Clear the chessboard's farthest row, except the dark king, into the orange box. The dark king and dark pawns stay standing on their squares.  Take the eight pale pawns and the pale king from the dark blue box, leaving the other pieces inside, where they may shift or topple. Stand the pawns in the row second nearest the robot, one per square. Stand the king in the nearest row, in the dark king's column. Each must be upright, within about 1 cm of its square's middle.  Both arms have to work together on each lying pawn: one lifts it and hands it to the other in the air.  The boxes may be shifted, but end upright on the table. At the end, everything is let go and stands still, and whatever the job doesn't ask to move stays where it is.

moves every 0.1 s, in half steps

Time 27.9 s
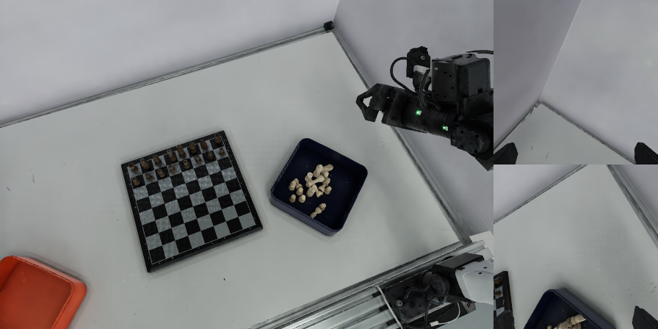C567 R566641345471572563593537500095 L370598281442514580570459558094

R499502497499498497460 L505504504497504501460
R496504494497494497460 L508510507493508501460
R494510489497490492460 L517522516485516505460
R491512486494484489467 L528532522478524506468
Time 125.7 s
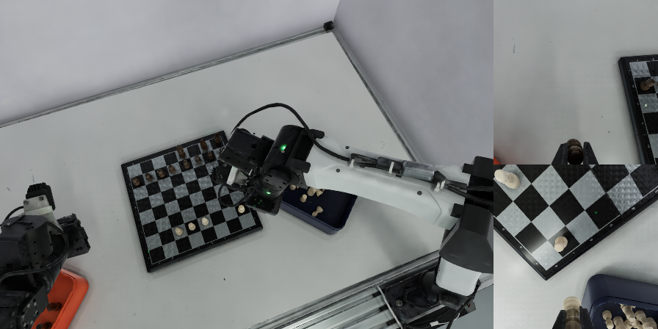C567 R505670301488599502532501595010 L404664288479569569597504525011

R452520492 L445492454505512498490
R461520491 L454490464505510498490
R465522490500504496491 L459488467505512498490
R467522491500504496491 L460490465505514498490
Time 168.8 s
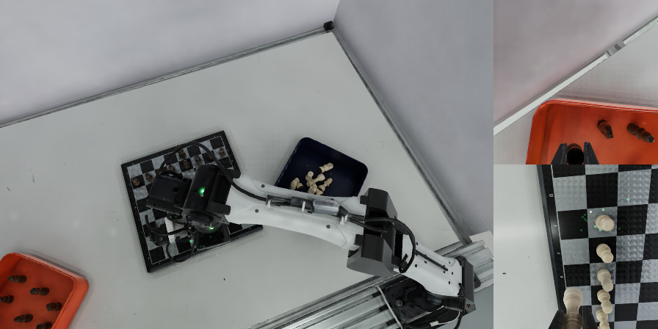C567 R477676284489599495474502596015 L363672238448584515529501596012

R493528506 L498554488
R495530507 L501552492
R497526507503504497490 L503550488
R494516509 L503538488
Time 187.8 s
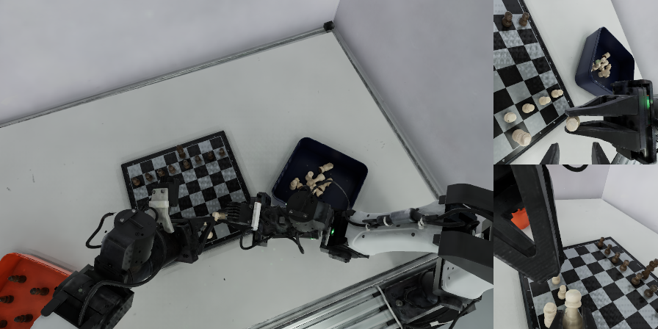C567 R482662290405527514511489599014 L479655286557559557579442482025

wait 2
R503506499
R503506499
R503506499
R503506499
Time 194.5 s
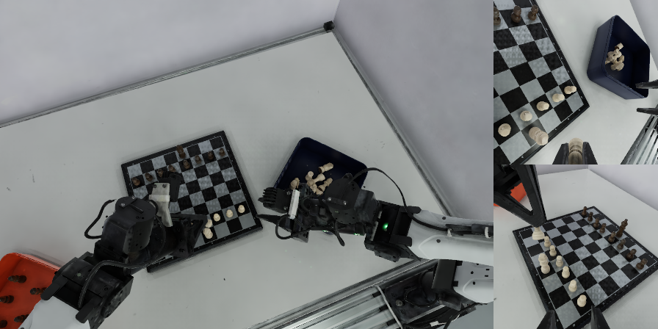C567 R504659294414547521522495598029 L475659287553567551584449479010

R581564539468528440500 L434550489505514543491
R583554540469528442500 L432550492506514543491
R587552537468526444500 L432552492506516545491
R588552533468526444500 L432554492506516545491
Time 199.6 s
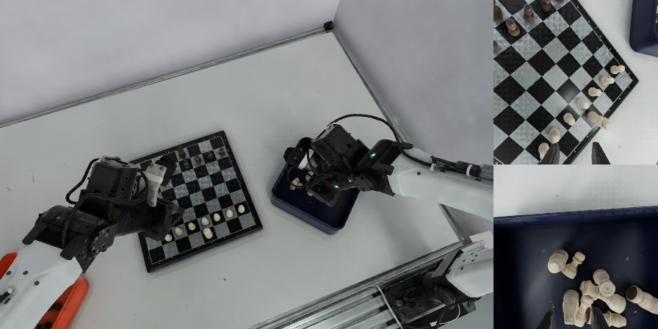C567 R538684313475596516557501582029 L462662294545584531586469460025

R504528489 L561482477444510456500
R506528490 L559482476446510457500
R506524490 L544490470453508466500
R506524490 L539490466456508470500
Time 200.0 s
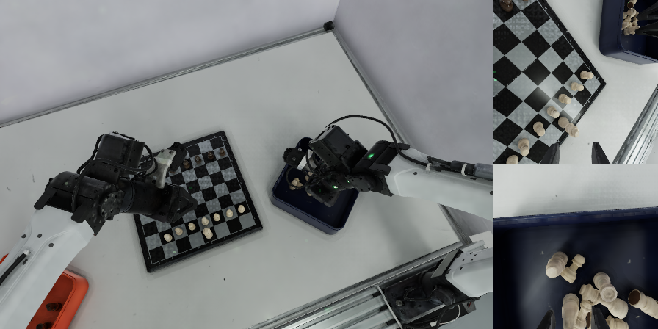C567 R537685314475596516557501582029 L469660296558580515578450463025

R506522490 L535488467460508471500
R507522488 L536484475462506472500
R507520488 L530488478465506473500
R507520488 L527490476467504476500
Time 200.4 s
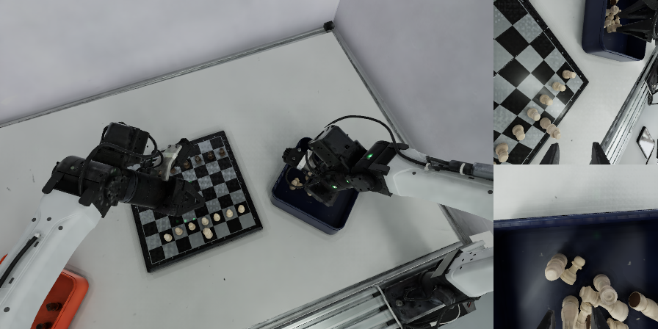C567 R537686314475595516557501582029 L474658297566575506572440466025

R509522488 L524490473468504479500
R509522488 L523488475470504479500
R508518490 L524488477471504480500
R504510495 L522490478471504480500
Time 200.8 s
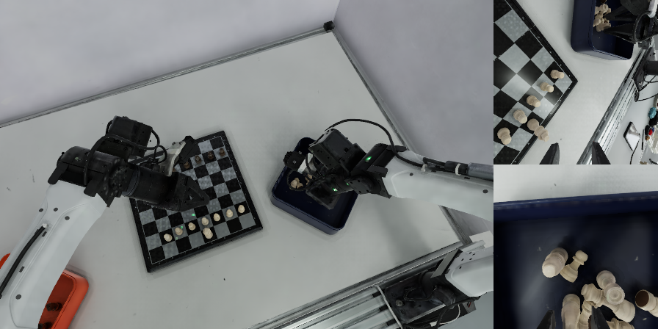C567 R538688313476596515557501582029 L476657297570572501568434469025

L518494477474502483500
L512496475477502487500
L509498473479502487500
L507496477483502489500
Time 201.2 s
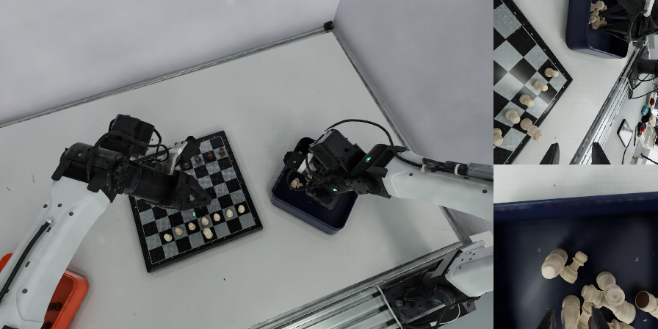C567 R538688313476596515557501582029 L477657296571570498567431472025

L508496480485502490500
L507498481485502490500
L506498485487500490500
L504498489490500494500
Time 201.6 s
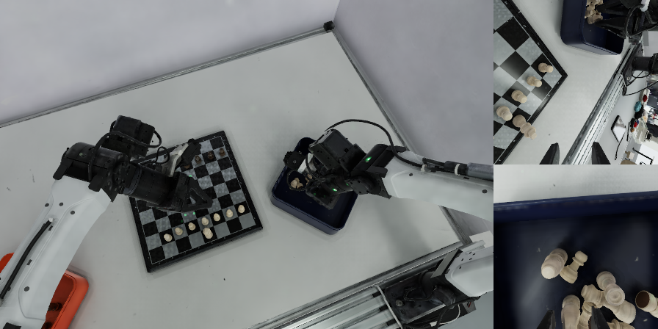C567 R538688313476596515557501582029 L478657295574567494564428475025

L503498493495500496500
L502500494
hold
hold
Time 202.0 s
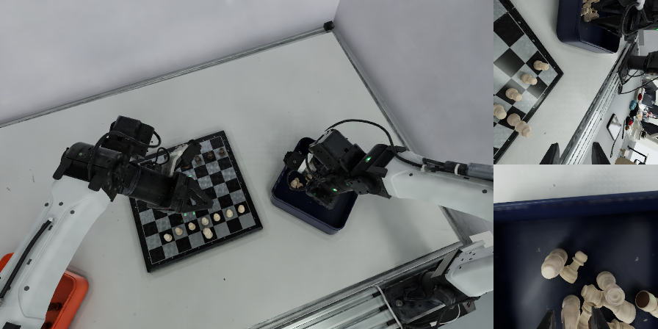C567 R538688313476596515557501582029 L479656294575566493563426476025

hold
hold
hold
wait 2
L499496502
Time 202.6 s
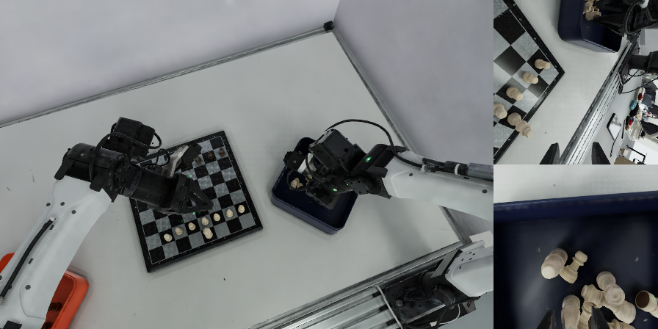C567 R538688313476596515557501582029 L478657294575566492563426477025

L499496502
L499496502
L499496502
L500496500
L499496502
L499496502
L500496500
R501500498501500498471 L500496500
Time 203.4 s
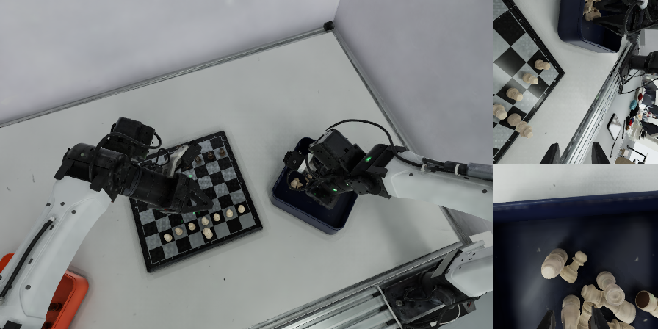C567 R538688313476596515557501582022 L478657294575566493563426477025

R501500498501500498471 L499496502
R501500498500500500485
R499500497498500499490
R499500497498500499490
R499500497498500499490
R499494497
R499488497
R500482494
R502474490
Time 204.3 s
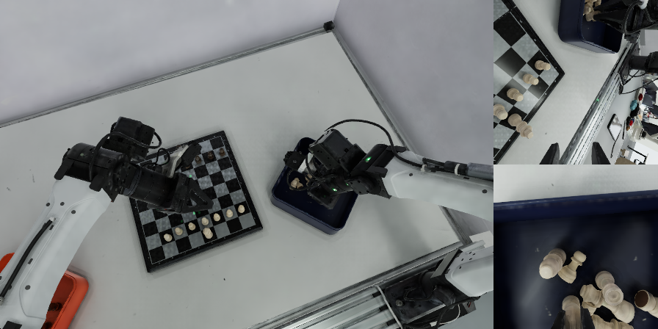C567 R538688313477596515558501582011 L478657294575566493563426476025

R506472479
R508470469
R510472463
R513480458
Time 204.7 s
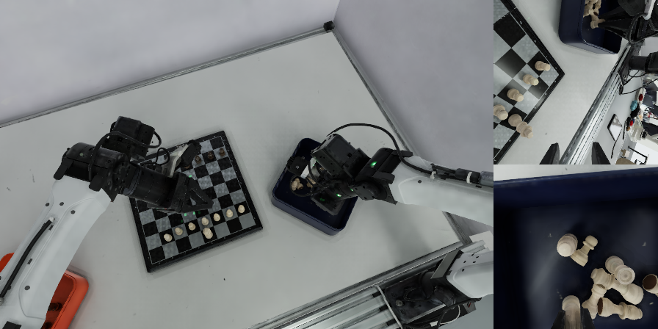C567 R540686308478597513557502582011 L478657294575566493563426476025

R516488461
R513492467
R509496478
R504498484505502504490
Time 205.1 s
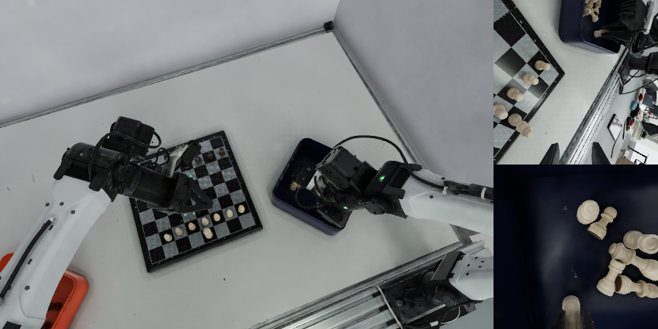C567 R543687302479597512557502582011 L478657294574566493563426476025

R498498495505500504490
R493496501506500507490
R487490510508500507490
R487490510508500507490
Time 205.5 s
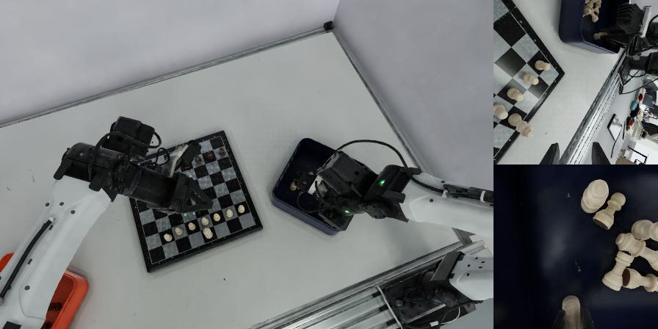C567 R544688300480597511557502582011 L478657294574566493563426476025

R489490511508500507490
R489488511508500507490
R487490510508500507490
R489490511508500507490
R489490511508500507521
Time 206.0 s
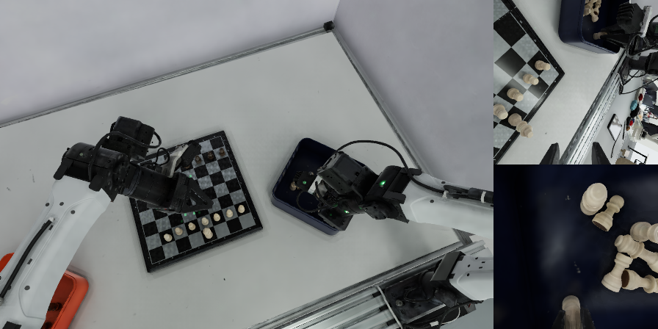C567 R544688301479597513557502582012 L478657294574566493563426476025

R491490507506500507521
R494490504503500503519
R497496501
hold
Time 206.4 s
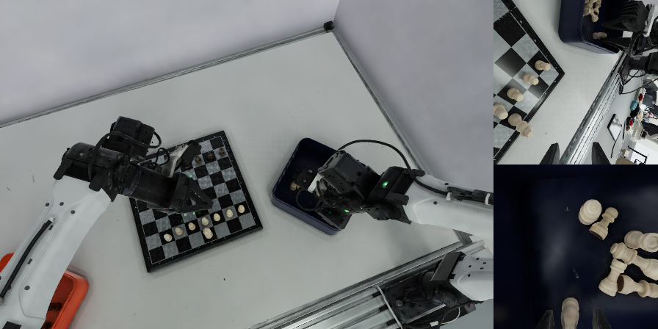C567 R542687302476596515557501582031 L478657294574566493563426476025

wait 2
R501492498
R503486497
R503468497
R503450497
R499438504501504503500
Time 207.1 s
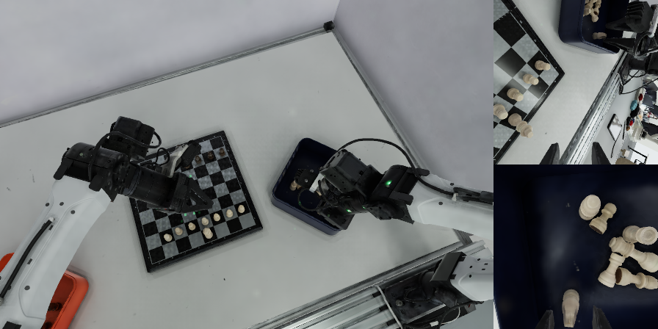C567 R543684301477596515557501582031 L478657294574566493563426476025

R497436507502508505500
R492456514503516510494
R487472523504526512494
R479490537505534519495
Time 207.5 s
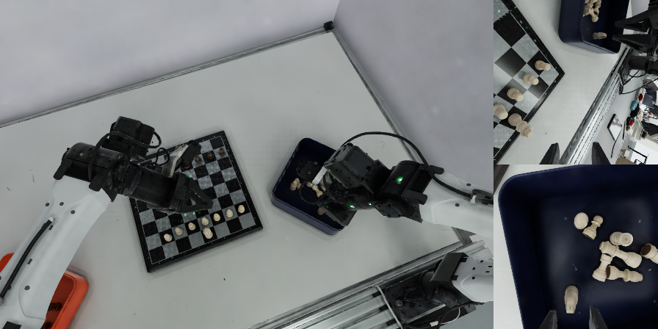C567 R542678303474595518563503578026 L478657294574566493563426476025

R468498548508540523500
R470500542509532521500
R476512538508532518500
R483522532505528515500
